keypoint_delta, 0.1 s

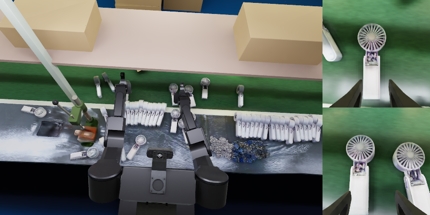R 156 1176 722, -4 70 71, 100 0 6, 57. L -229 1157 761, -3 82 57, 100 1 4, 34. Camera 1268, 2 88 47, 100 -2 0

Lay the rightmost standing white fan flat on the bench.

R500500500495500500504500500 L497493459501489514492489512
